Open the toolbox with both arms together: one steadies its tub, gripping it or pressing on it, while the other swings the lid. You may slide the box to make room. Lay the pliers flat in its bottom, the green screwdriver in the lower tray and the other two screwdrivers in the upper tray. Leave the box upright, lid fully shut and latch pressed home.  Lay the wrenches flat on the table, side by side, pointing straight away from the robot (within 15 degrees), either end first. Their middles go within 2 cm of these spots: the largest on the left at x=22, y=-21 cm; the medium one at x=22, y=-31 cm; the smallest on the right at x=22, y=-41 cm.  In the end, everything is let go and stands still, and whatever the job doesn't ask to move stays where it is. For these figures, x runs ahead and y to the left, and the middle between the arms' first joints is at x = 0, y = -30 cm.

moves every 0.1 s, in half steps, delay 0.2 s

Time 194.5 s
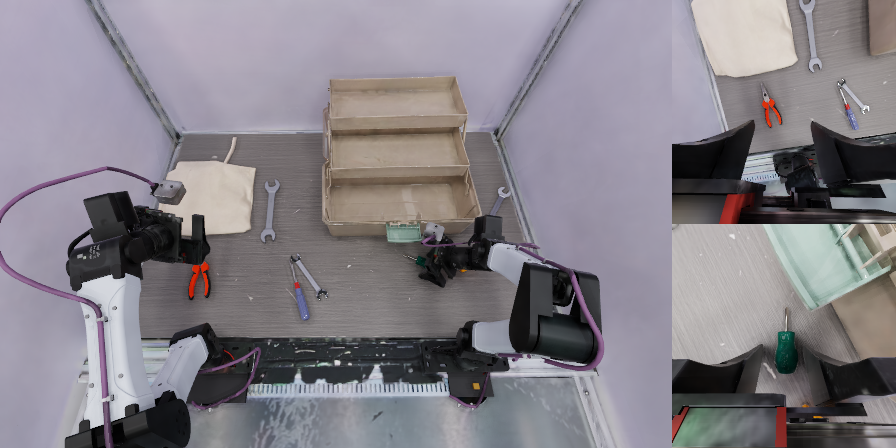C561 R556714339430564532543503590065 L414665333511575565599500484090

R497510495496500497460
R497510495496500497468
R497510493496500497468
R497512493496500497468
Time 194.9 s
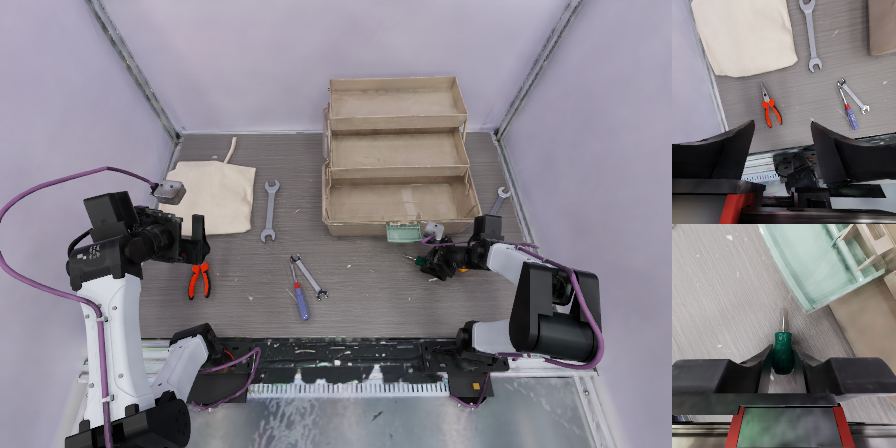C561 R556714340430564532543502590033 L414665333511575565599500484090

R499512494
R499512494
R497512493
R497510493
R499512494
R499512494
R499512494
R499512494
R499510494
R515462496502500500490
R531414499508500503490
R528380480506498499490
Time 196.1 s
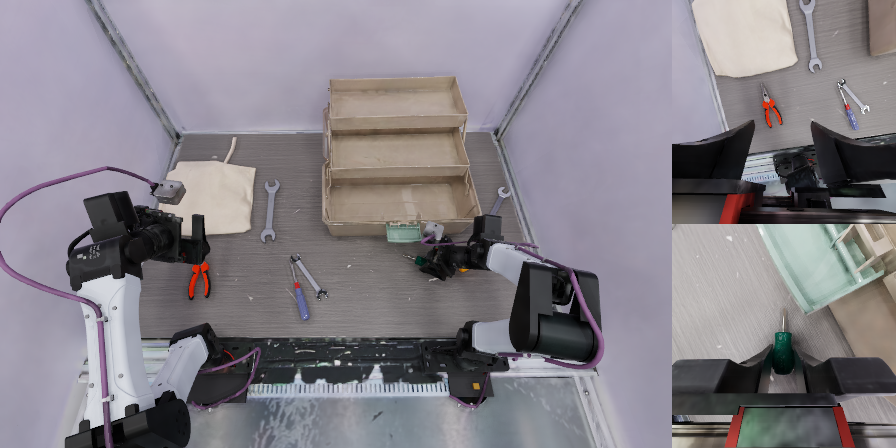C561 R556714340430563533543502590033 L414665333511575565599500484090

R517354472509496493490
R471344441503492494490
R441348413490494496490
R418352430488496498490
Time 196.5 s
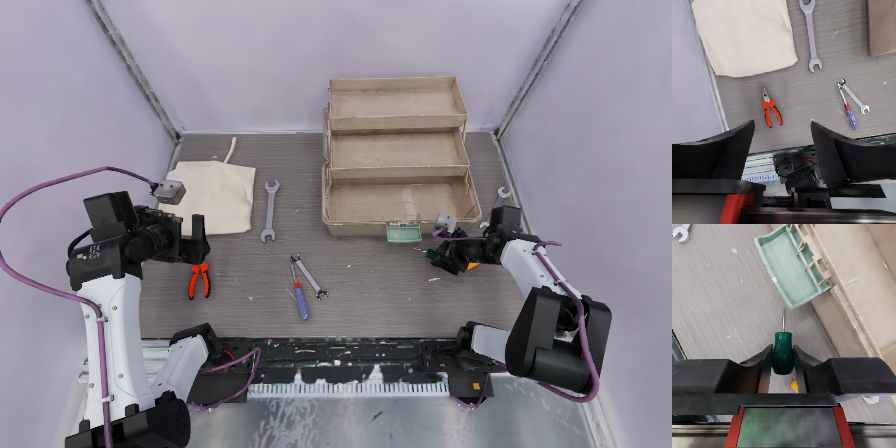C561 R560699339433564536545496589033 L414665333511575565599500484090

R414354456488502500490
R416388529488510502490
R423420589488516502490
R427448636492520501490
